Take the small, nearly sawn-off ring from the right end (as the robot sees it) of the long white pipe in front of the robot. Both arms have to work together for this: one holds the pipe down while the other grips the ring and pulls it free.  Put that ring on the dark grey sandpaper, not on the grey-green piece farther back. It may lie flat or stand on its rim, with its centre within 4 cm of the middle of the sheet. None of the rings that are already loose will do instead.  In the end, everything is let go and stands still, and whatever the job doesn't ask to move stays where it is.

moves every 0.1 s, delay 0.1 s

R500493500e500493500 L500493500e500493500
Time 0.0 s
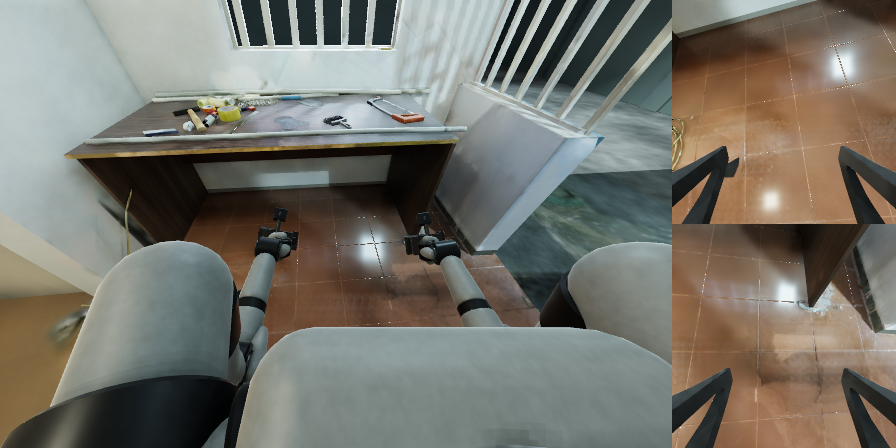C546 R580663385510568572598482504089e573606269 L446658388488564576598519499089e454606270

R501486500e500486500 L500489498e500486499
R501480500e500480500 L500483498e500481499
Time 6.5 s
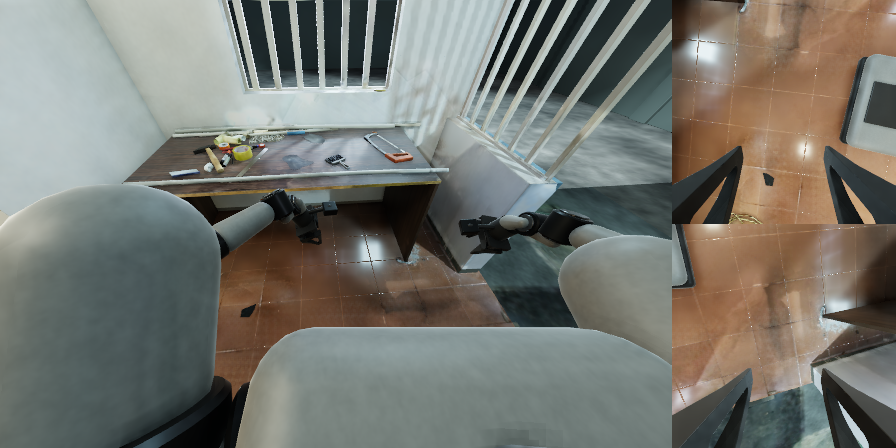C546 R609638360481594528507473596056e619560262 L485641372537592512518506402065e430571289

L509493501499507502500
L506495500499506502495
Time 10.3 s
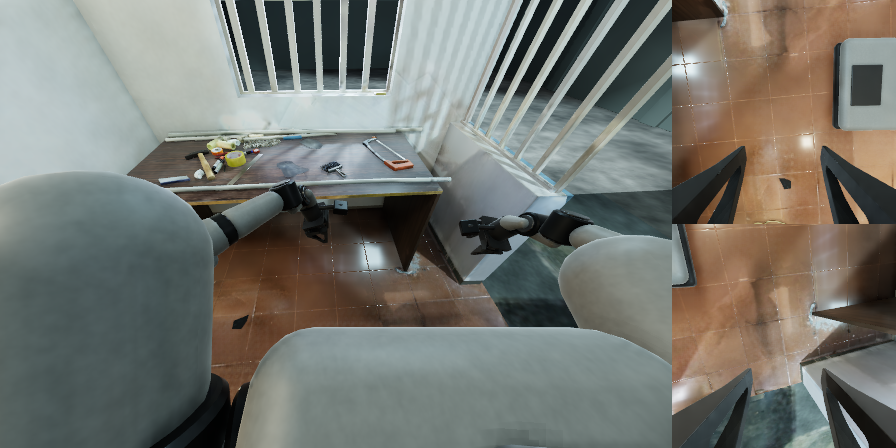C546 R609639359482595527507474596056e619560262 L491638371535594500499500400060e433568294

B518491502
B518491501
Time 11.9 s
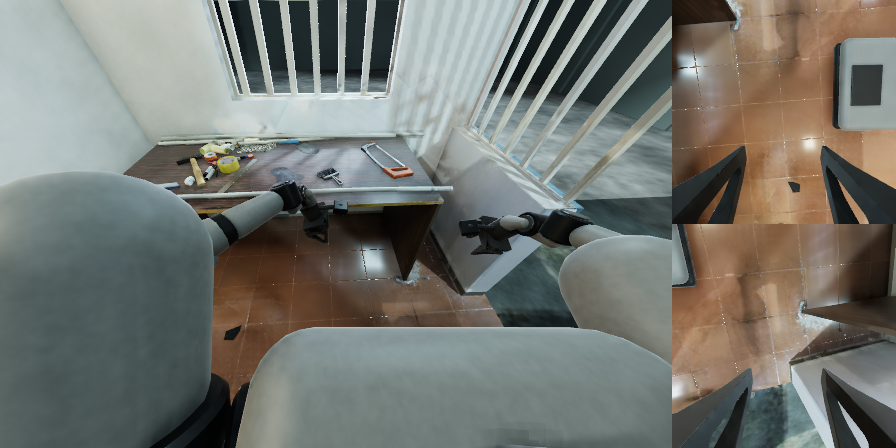C546 R609639359482595527507474596056e619560262 L491638371535594500499500400060e433568294

B518491502
B518490502
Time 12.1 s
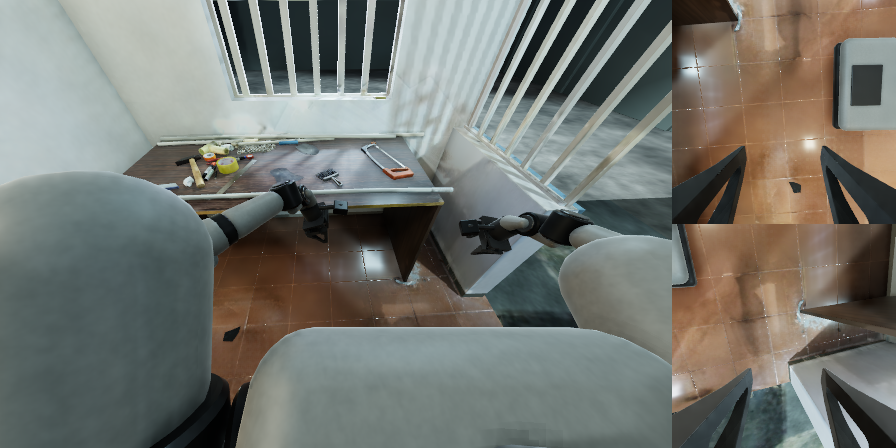C546 R609639359482595527507474596056e619560262 L491638371535594500499500400060e433568294

B518490502
B518491502
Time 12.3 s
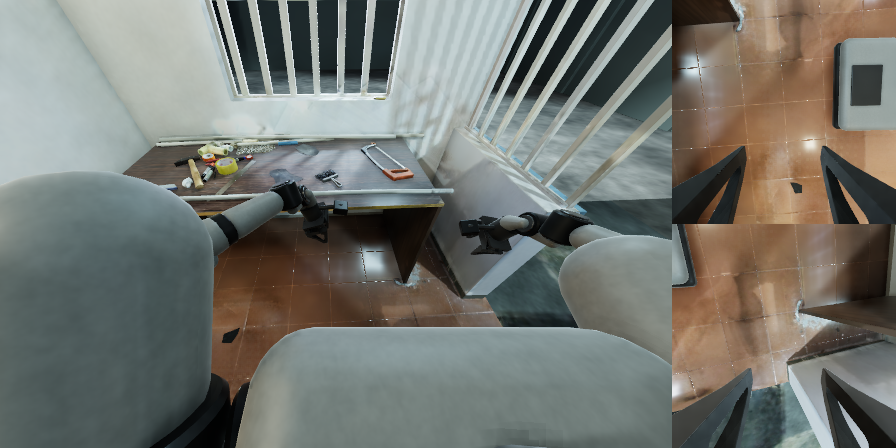C546 R609639359482595527507474596056e619560262 L491638371535594500499500400060e433568294

B518491502
B517491502
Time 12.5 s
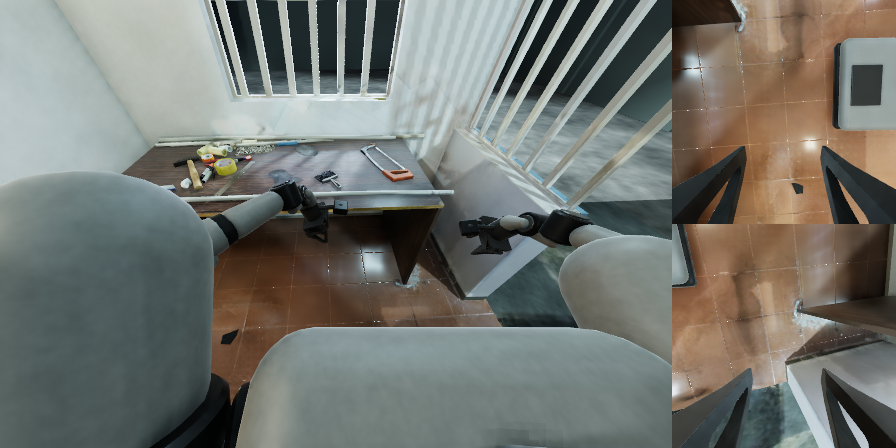C546 R609639359482595527507474596056e619560262 L491638371535594500499500400060e433568294

B517491501
B517491501
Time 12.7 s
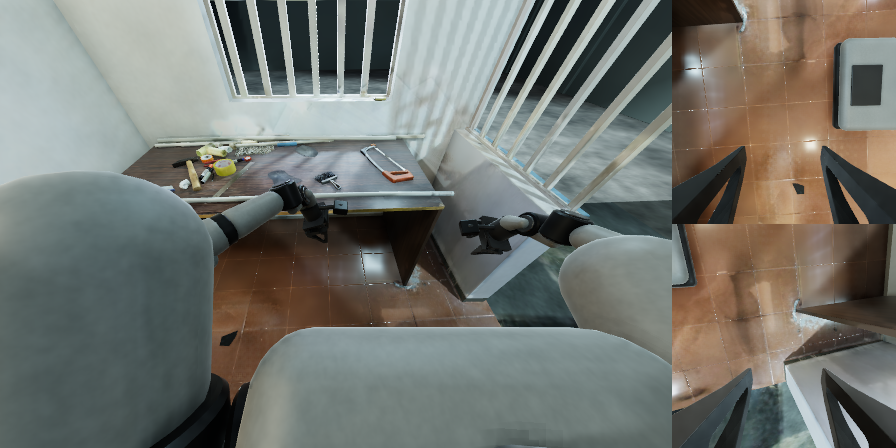C546 R609639359482595527507474596056e619560262 L491638371535594500499500400060e433568294

B518491502
B518491502
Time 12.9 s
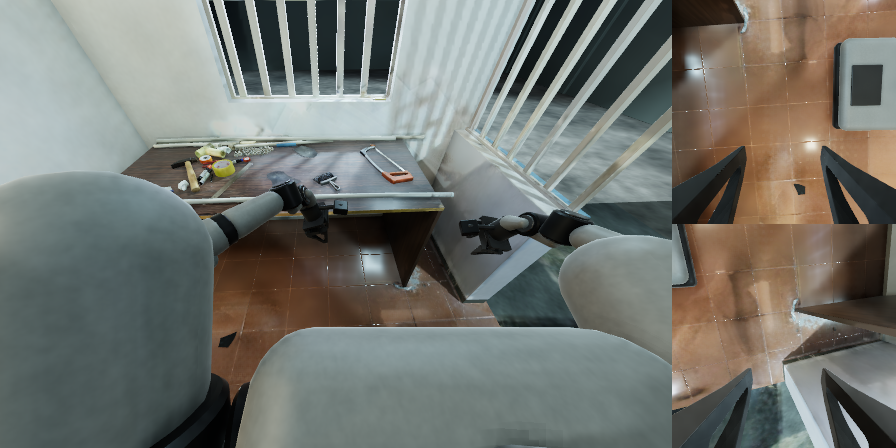C546 R609639359482595527507474596056e619560262 L491638371535594500499500400060e433568294

B518491502
B518491502
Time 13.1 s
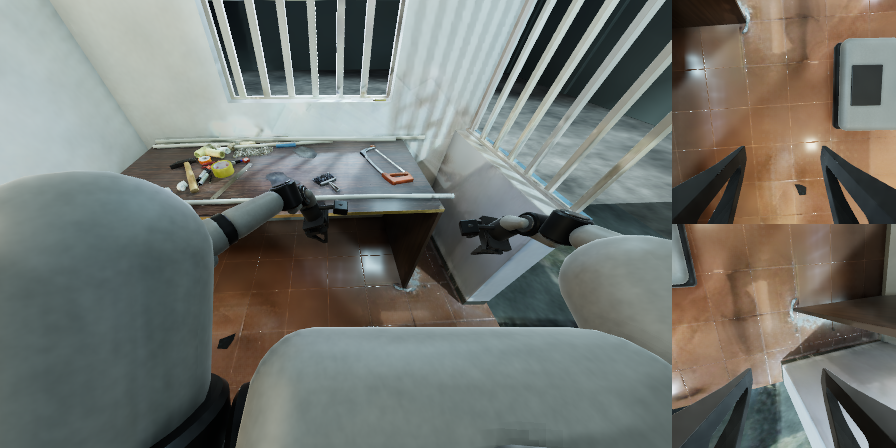C546 R609639359482595527507474596056e619560262 L491638371535594500499500400060e433568294

B517491502
B517491502
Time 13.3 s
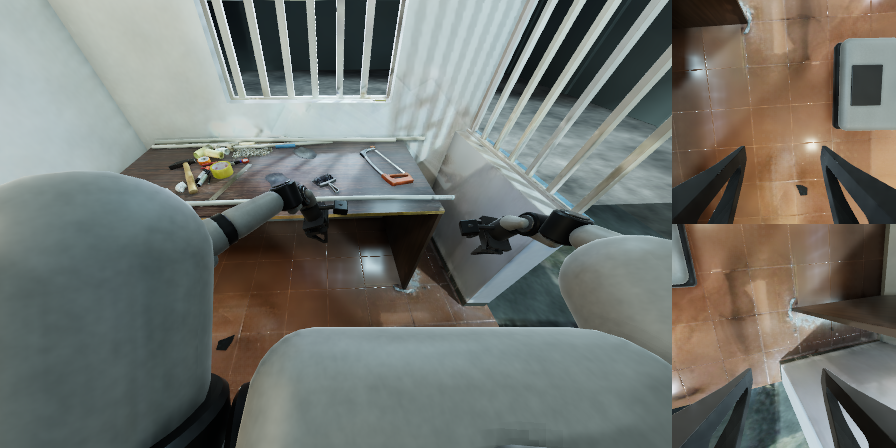C546 R609639359482595527507474596056e619560262 L491638371535594500499500400060e433568294

B517491502
B518491501
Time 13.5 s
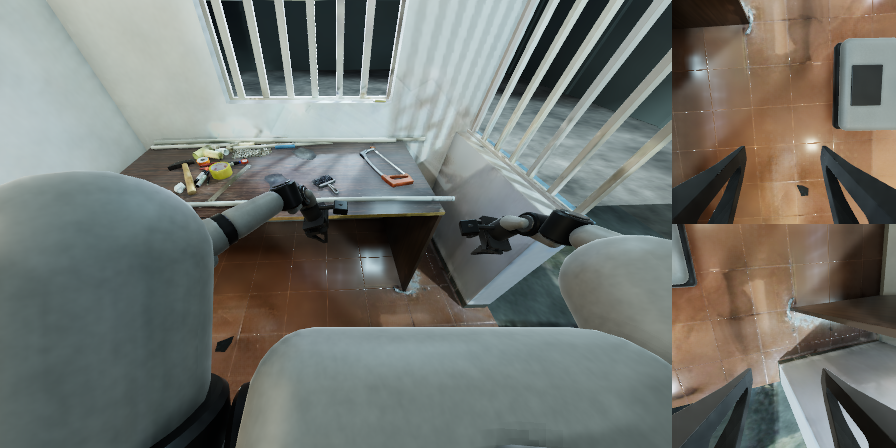C546 R609639359482595527507474596056e619560262 L491638371535594500499500400060e433568294

B518491501
B518491502
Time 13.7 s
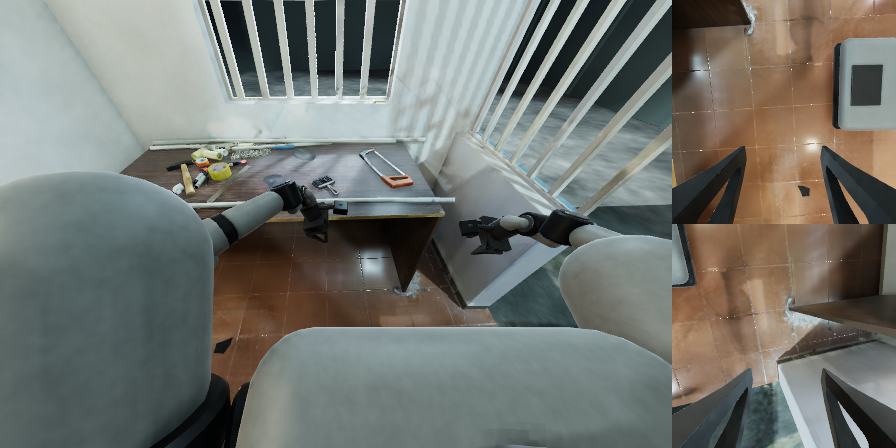C546 R609639359482595527507474596056e619560262 L491638371535594500499500400060e433568294

B518491502
B517491502
